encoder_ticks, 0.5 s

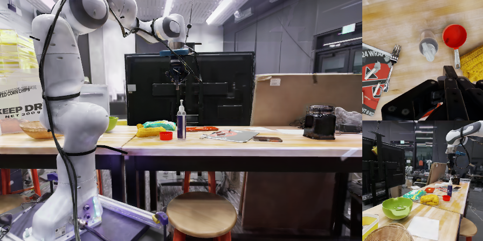R joints -1 -9 -11 -102 -1 95 -24, 501 -121 277, 1 -1 -100, -21 98 -1, 0. Camera -389 -572 237, 89 43 -13, 44 -90 -1
2037,1945,1921,884,2037,3126,1772,0

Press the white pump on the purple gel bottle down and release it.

2033,1963,1914,913,2041,3106,1750,0
